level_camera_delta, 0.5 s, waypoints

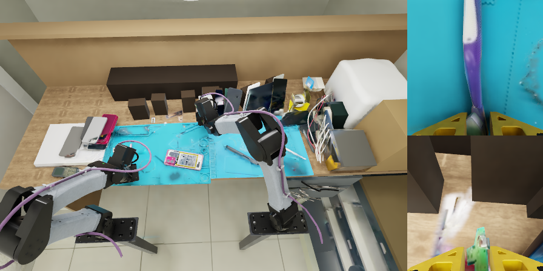R 8 810 639, -11 62 78, 99 -2 16, 14. L -304 835 344, -7 92 39, 99 1 16, 11. Camera 850, 0 84 54, 100 0 0

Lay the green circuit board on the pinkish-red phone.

R478421471517497511495 L500500500500500500527
